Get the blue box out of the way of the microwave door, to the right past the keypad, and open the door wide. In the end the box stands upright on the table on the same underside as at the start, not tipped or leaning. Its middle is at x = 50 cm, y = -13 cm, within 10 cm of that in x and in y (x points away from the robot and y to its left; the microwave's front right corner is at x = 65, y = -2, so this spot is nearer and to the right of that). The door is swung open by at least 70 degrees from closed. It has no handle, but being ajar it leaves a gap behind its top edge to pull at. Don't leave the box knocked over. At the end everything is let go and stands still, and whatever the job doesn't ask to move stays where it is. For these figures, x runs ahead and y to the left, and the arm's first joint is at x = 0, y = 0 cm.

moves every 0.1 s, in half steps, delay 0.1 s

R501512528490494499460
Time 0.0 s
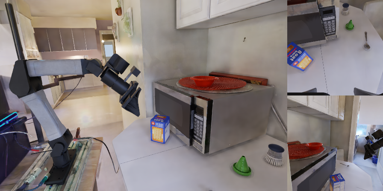C516 R491562403572568511513502401074

R504522555479486500460
R503528554477486501460
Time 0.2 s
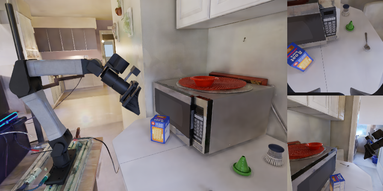C516 R492561405574567511515500401048

R504544552469488504462
R508556551463490505484
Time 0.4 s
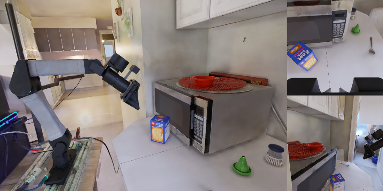C516 R492561412574566513521496402008

R506556544465490506500
R505556542462490506500
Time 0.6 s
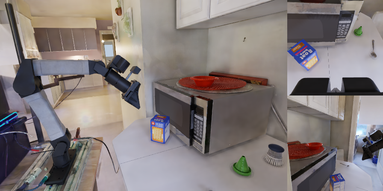C516 R492563418574566512525490404000

R506556546459488503500
R506548544463488502500
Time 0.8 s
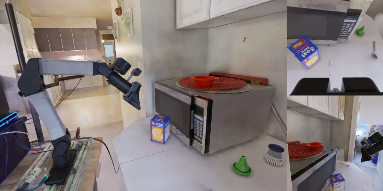C516 R492566422573568510528483406000

R508544545463488502500
R509540549460486499500
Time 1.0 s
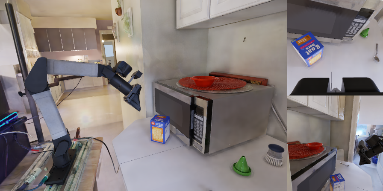C516 R492570427572569508533476409000

R511534548466488499500
R511538550463486499500
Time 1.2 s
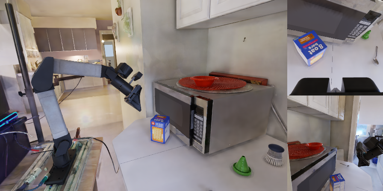C516 R493572432572569506537469412000

R513536555462484498500
R511532548464486497500
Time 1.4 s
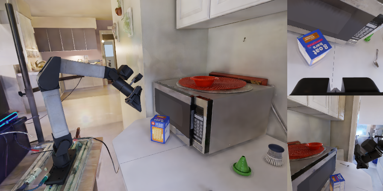C516 R493574437572569503540463416000

R508538553463484499500
R511538556462484498500
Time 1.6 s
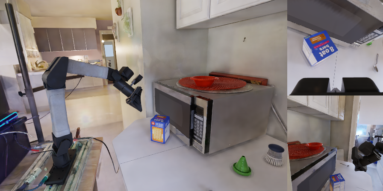C516 R494576442572569502544457421000

R509534549464484497500
R505540551463484499500
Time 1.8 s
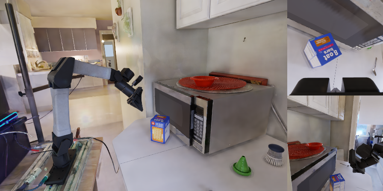C516 R495578448573568500546451426000

R506536546463484499500
R507536549465484500500
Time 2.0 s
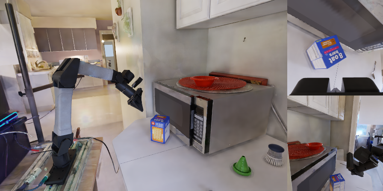C516 R495580452574568499549446431000

R501534528470488500500
R502530521473490500500
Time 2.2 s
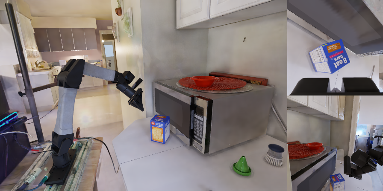C516 R496582457574567498551442437000

R502528518475492501500
R503528524475492501500
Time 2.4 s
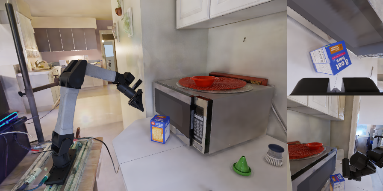C516 R496583459574567497552439440000

R497530521476492503500
R497532516477492501500
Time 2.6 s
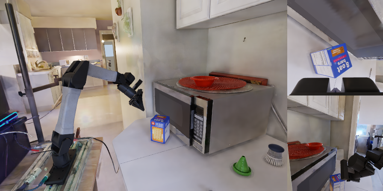C516 R496583461575566496553437443000

R499528510480492501500
R499526510482494502500
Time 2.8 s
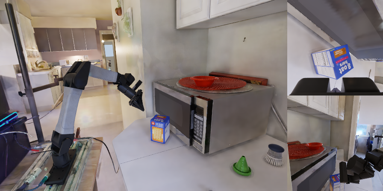C516 R496584462575566495553436445000

R501526514482494502500
R499528516482492502500
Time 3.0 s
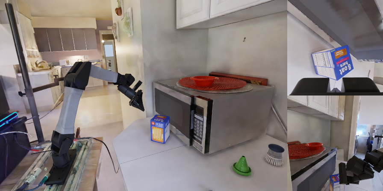C516 R497584463575566495554435446000

R496530510480492504500
R496528504483494504500
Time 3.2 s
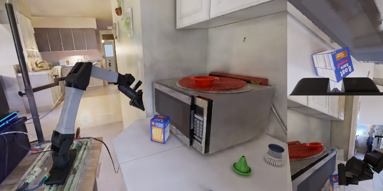C516 R497584465575566495554434448000

R497524500486496504500
R496524499486498504500
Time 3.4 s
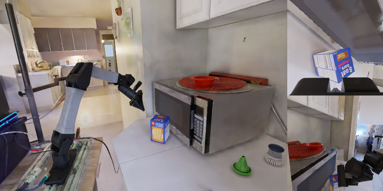C516 R497585465575566495555433449000

R496524499486498504500
R496524499486498504500
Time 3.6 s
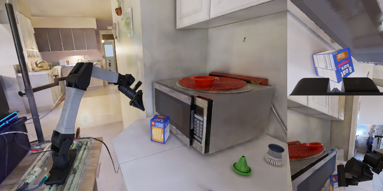C516 R497585465575566494555433449000

R496522499489496503500
R497512500493498502500
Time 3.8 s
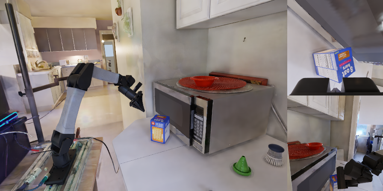C516 R497587465575566493555432452000

R499504499
R499504499
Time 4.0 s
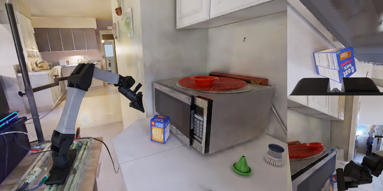C516 R497587465574566492556431453000

hold
hold
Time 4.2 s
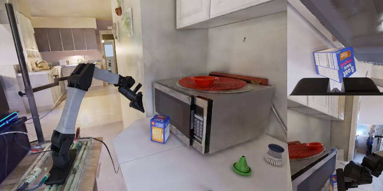C516 R497587465575566492556431454000

hold
R515518519493494499500
R531534537486490495500
R541544550481486494500
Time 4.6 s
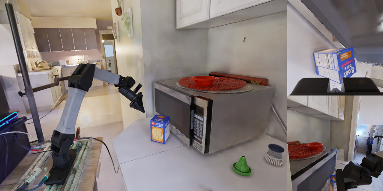C516 R498589467575566491556430456000

R545544554477484493500
R549534556478482491500
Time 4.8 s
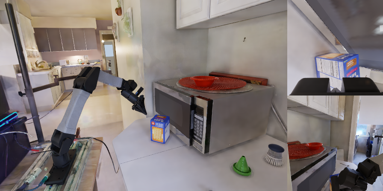C516 R501595471576565490557427462000

R552526556480484490500
R555528547477482490500
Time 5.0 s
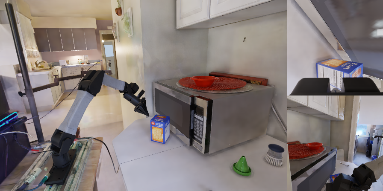C516 R505599476577563490558424469000

R560534541475482488500
R554534530477484490500
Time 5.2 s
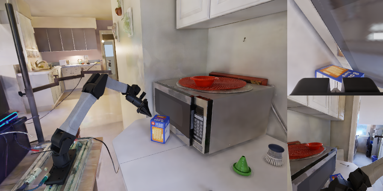C516 R509602480579560490557421475000

R560538514476484491500
R568538502474484493500
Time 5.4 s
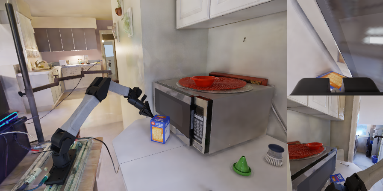C516 R512606483581558491556419483000

R552522496481488494500
R560526482478488494500
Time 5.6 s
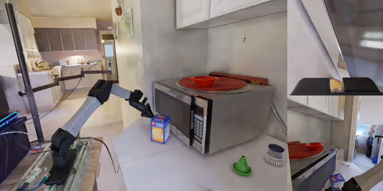C516 R516610485582556492555417490000

R571530478478488491500
R554528476480492495500
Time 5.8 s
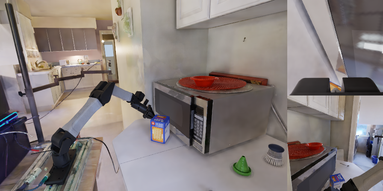C516 R520611486584553493553415494000

R551540468476492500500
R555536472479490497500
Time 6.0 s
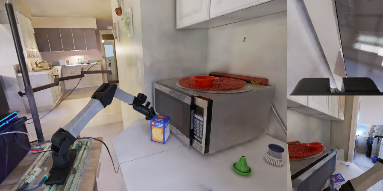C516 R524615484585552492552415501000

R551520471487492496500
R538512461489494501500
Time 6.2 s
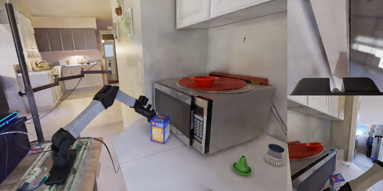C516 R527617483586550492551414505000

R526508456494496503500
R515512454496496504500
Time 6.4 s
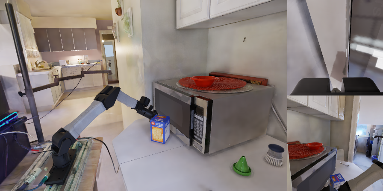C516 R530618480587549491549413508000

R509502446499500504500
R508482440
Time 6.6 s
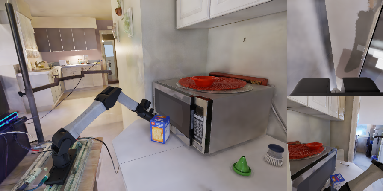C516 R530622477586550490551415511000

R512464424507506498500
R517458404507510498500
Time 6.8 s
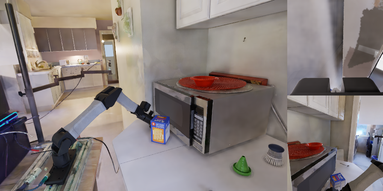C516 R529624473585551490552415512000

R519458420507510498500
R519460417507510498500
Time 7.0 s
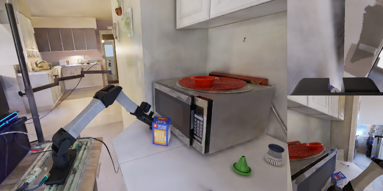C516 R530624467585551488553416510000

R516460417507508495500
R513462409507508495500
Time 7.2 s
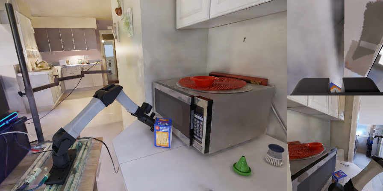C516 R530624461585551486553415509000

R515464400506506497500
R516466396506504497500
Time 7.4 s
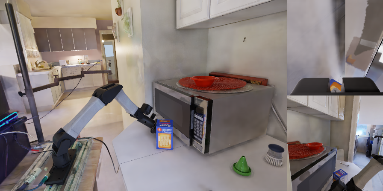C516 R530623455585551485552415507000

R516470396
R513472396
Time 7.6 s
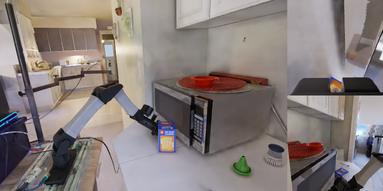C516 R531623447585550484552415505000

R514476399503498500500
R511476405
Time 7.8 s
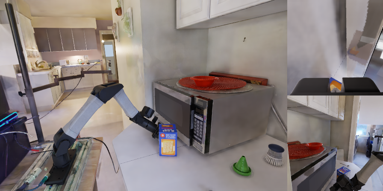C516 R532623440585550483552415505000

R512476406503494500500
R512476403503492500500
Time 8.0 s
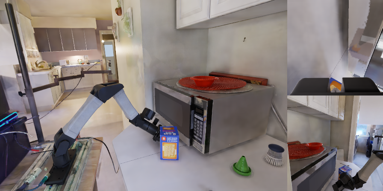C516 R533623433585551484552415505000

R512474406503490500500
R512474403503490500500
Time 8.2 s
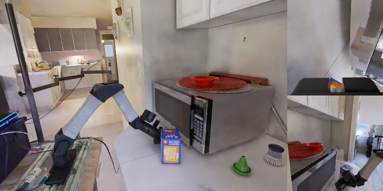C516 R533623426585551485552415505000

R512474406501488499500
R513474412503488497500
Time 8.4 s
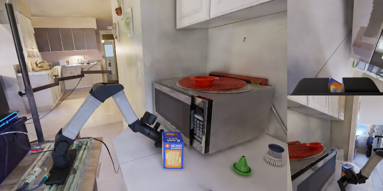C516 R534623418584552486553415506000

R513474412501488499500
R511472410503488497500
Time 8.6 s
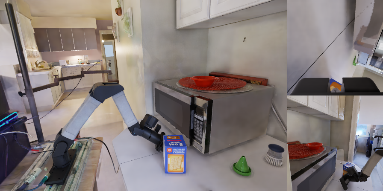C516 R535624411585552488553415507000

R511470413503488497500
R511470413503488497500
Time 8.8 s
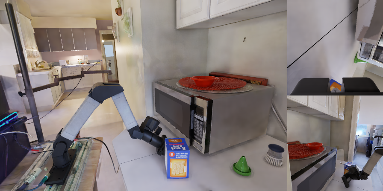C516 R536624404584553489553416508000

R513470417504488496500
R511470434503488494500
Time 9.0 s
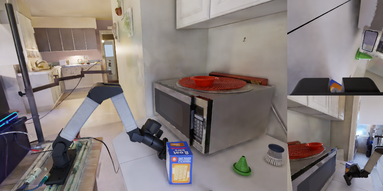C516 R537624397584553491554416508000

R506468452503490494500
R500460503518496495500
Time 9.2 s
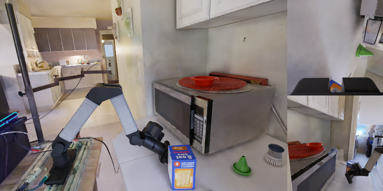C516 R538624391584553492554416509000

R499450545532502494500
R499426564546510494500
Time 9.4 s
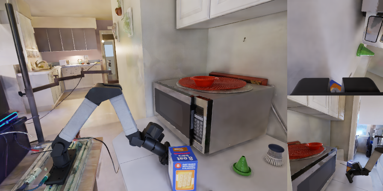C516 R538624391583555493555417508000

R505404578556512492500
R514380577562516489500
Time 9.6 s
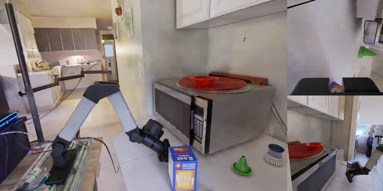C516 R536623395581558496558419500000

R520364570566520484500
R517362567567520485500
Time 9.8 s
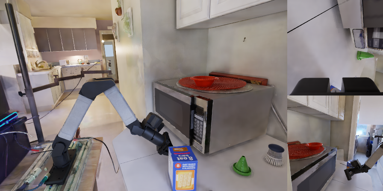C516 R536617401581559499559420488000

R510370566569520487500
R506372562567518488500
